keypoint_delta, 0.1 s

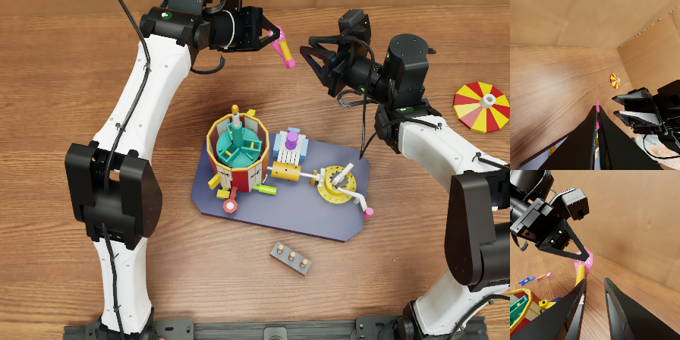R 98 659 466, -78 16 61, 62 16 76, 24. L 32 649 488, 77 54 33, 63 -66 -40, 2. Camera 886, 0 94 33, 100 0 0

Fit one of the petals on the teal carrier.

R522489476496500495502498503 L470464466500498501507486506
